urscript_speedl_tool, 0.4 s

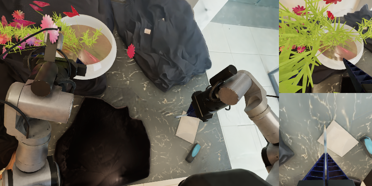R 461 787 280, 0 100 0, 28 0 -96, 6. L -74 630 373, 1 58 81, 100 -1 -1, 103. Camera 851, 27 88 39, 96 -29 0

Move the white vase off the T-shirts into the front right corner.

speedl(in_tool([-0.017, -0.119, 0.002, 0.00, -0.01, 0.15]), a=5) # right
rq_move(255) # right
speedl(in_tool([0.000, 0.000, 0.000, 0.00, 0.00, 0.00]), a=5) # left
rq_move(0) # left
